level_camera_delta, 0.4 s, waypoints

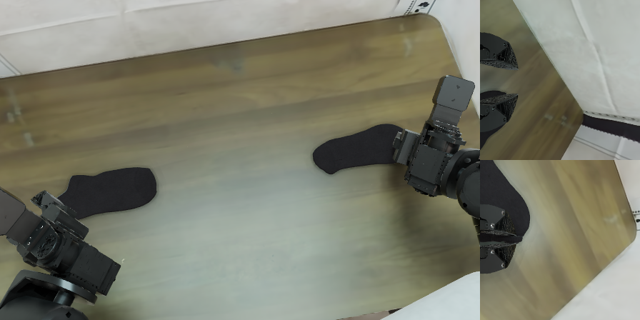R 332 860 411, 19 82 53, 94 0 -34, 9. L -350 772 239, -61 63 48, 56 -9 82, 33. Camera 880, 0 92 40, 100 0 0

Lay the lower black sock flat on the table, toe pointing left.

R500500500500500500525 L500500500499500499501
